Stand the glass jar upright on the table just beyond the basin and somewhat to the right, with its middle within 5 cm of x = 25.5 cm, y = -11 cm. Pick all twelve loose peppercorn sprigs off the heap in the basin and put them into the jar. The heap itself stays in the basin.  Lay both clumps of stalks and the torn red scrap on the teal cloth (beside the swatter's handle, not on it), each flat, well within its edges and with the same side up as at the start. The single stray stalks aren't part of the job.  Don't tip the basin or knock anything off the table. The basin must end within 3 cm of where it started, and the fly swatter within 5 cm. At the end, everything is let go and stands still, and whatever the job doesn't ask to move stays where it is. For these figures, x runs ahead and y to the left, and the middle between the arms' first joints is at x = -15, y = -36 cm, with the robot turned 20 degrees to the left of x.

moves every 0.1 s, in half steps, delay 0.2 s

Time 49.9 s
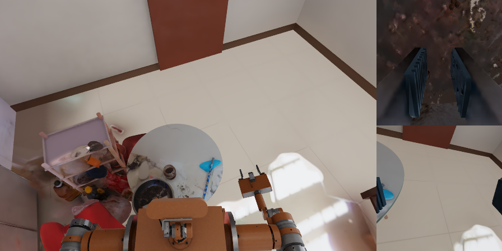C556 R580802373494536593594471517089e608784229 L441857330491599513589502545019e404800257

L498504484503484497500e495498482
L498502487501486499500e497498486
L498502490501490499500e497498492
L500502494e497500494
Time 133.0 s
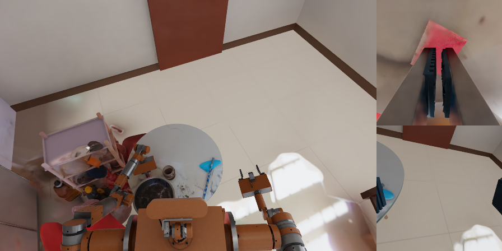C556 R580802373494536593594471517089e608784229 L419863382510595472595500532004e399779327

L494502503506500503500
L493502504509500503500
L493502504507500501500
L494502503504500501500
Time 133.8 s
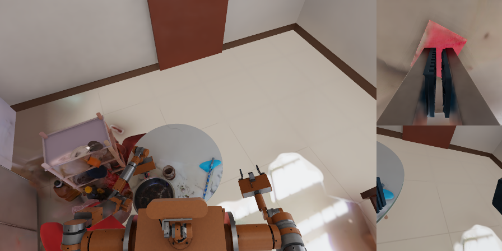C556 R580802373494536593594471517089e608784229 L416863384508598480595499532004e397782322

L500500500
L500500500
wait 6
L500492500500500500540
L500484500500500500540
L499488501506512500532
L500494503513526501520
L499496501514530502508
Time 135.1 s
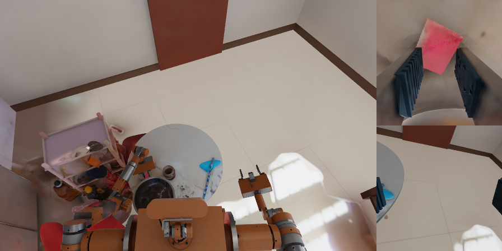C556 R580802373494536593594471517089e608784229 L416862385507598481595499531032e396783322

L499498501513530501500
L499498501513528501500
L499496501514528502500
L499496501514530502500
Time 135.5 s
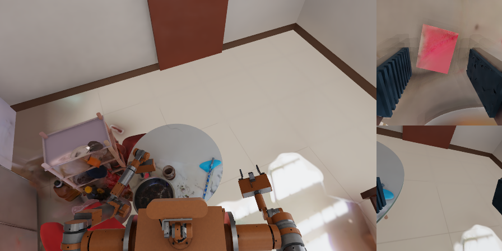C556 R580802373494536593594471517089e608784229 L416861385503599490600498510046e393786317

L499496501513528501500
L499498499507516501500
hold
hold
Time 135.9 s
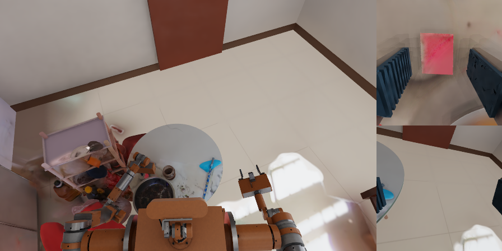C556 R580802373494536593594471517089e608784229 L416860386500600499599500489046e389788312

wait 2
L500504503
L500508503500502500500
L501510501
L501508501500502500500
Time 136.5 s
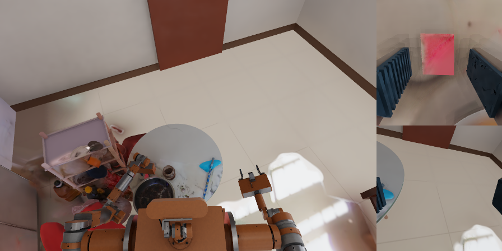C556 R580802373494536593594471517089e608784229 L416860386500600500599500488046e388788312

L500506500500504500500
L500508500
L501508501
L500506500
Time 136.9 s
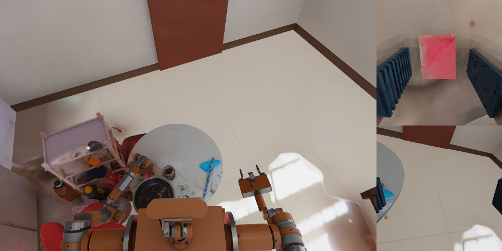C556 R580802373494536593594471517089e608784229 L416862386500600500599500486046e388788312

L500506500
L500506500
L500504500
L501504499
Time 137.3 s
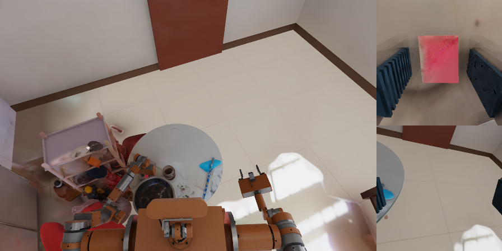C556 R580802373494536593594471517089e608784229 L415864386500600500599500486046e388788312

L500506500
L500506500
L500500500
L500500500
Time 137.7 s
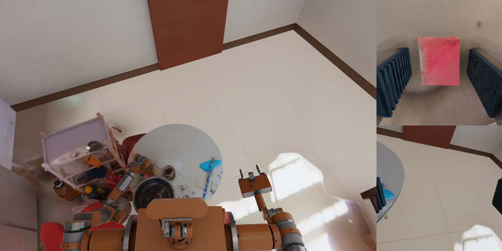C556 R580802373494536593594471517089e608784229 L415864386500600500599500486046e388788312

hold
hold
hold
L500500500500500500478
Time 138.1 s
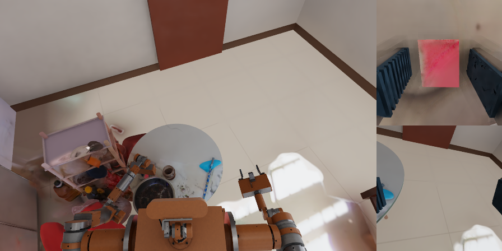C556 R580802373494536593594471517089e608784229 L415864386500600500599500486046e388788312

L500500500500500500478
L500500500500500500487
L500500500500500500494
L500500500500500500494
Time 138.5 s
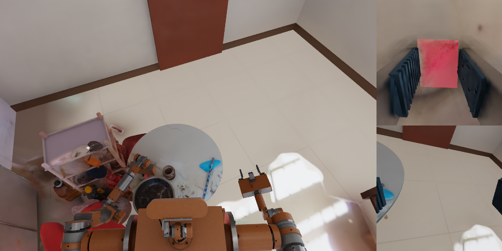C556 R580802373494536593594471517089e608784229 L415864386500600500599500486031e388788312

L500500500500500500494
L500500500500500500505
hold
L500486500
L500472500
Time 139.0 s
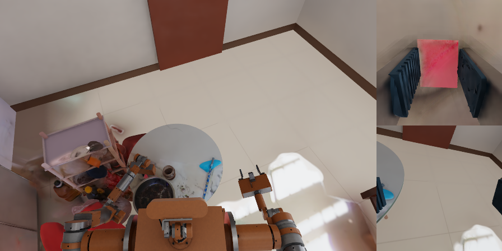C556 R580802373494536593594471517089e608784229 L415864386500600500599500486030e388788312

L513442510500506500500
L526416519500514500500
L554418513501524499500
L578430496501530499500
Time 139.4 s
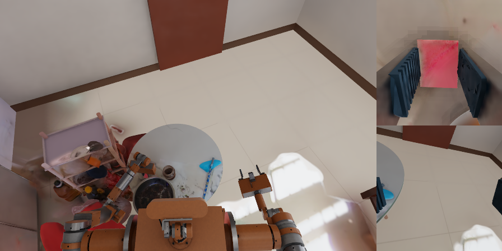C556 R580802373494536593594471517089e608784229 L417856386500600499598500483030e389787314

L587434489500532500500
L586434490500532500500
L586432490501532499500
L586432490501532499500
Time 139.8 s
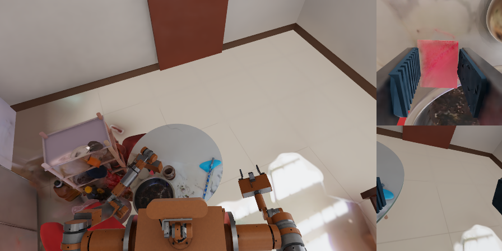C556 R580802373494536593594471517089e608784229 L432841386499600499592500461030e395784320

L586432488500532500500
L585432489500532500500
L549460497501518499500
L513490501
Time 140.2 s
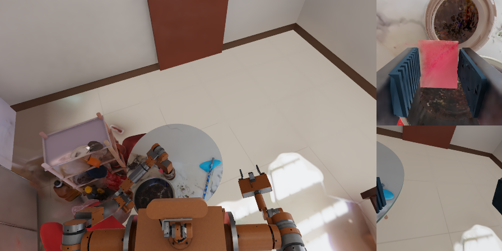C556 R580802373494536593594471517089e608784229 L451826383499600499580500440030e404780326

hold
hold
hold
hold
